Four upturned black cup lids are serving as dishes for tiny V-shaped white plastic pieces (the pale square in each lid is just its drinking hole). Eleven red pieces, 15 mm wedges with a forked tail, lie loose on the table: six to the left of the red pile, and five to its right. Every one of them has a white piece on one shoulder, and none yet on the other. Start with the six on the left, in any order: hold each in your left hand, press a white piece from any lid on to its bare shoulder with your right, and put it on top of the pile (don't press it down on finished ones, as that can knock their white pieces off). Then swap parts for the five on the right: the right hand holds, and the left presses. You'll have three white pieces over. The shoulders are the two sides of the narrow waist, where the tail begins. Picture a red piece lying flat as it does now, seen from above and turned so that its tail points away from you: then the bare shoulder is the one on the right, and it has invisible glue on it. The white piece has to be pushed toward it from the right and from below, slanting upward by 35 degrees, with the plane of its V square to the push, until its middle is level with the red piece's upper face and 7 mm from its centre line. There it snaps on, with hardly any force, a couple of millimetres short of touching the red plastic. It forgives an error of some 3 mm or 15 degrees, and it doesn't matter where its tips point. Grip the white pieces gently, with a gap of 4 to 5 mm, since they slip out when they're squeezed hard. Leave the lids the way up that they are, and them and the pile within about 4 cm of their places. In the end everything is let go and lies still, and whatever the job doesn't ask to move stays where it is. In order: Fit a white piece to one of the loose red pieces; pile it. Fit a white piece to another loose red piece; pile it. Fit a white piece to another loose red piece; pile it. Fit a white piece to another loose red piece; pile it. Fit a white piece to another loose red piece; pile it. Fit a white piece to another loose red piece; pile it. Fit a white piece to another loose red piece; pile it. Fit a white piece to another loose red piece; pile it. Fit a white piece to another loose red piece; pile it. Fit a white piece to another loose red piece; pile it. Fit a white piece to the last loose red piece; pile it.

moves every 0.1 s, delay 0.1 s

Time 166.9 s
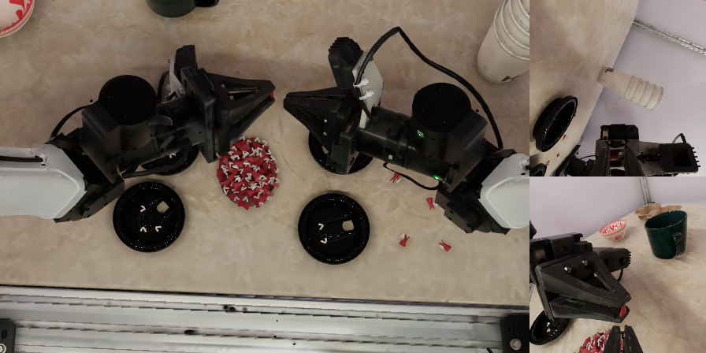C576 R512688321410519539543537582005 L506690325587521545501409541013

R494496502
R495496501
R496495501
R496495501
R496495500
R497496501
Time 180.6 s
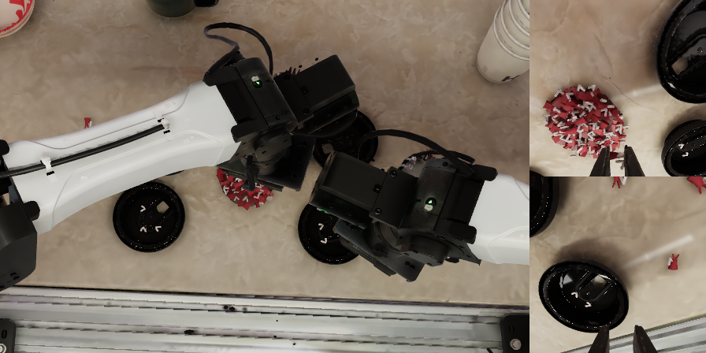C576 R537703281490599505583511446020 L507705304509599505595493469013

R506502498499500497500 L485516494496500510500
R503501499 L485514494496500510500
L485513494496500509500
L485512495497500509500
L486512495497500509500
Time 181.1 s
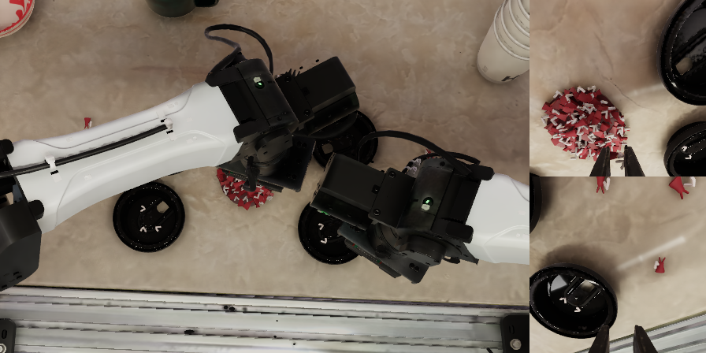C576 R539703280493600504584508446020 L507706304508600505595494469013

L485512494497500509500
L486511495497500509500
L489507495497500507500
L493502497498500504500
L497498499
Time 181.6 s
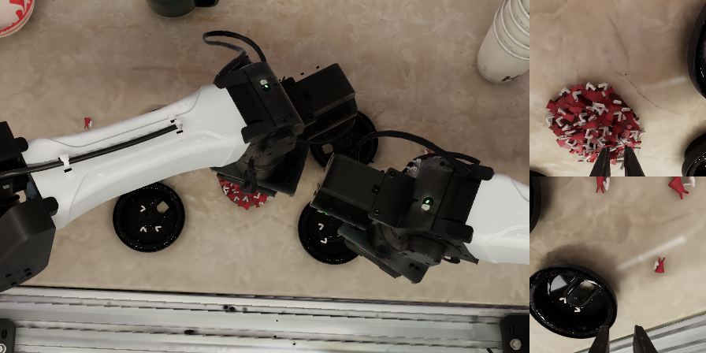C576 R539703280493600504584508446020 L503710303500600502595500469013

L500497500
L501497501
L502498501
L502498501
hold
